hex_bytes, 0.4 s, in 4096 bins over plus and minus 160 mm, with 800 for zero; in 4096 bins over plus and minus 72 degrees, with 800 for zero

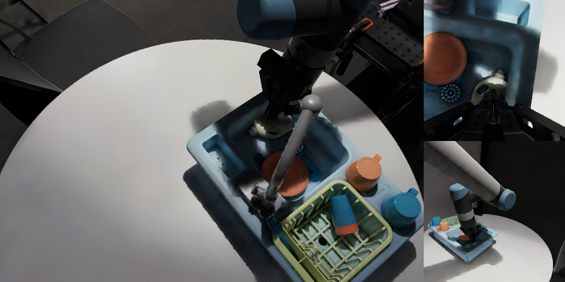R 124 644 398, -25 95 -16, -71 -7 70, 1. Camera 753, 0 89 46, 100 0 0

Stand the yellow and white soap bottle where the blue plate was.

80480B8528097B1855FE9
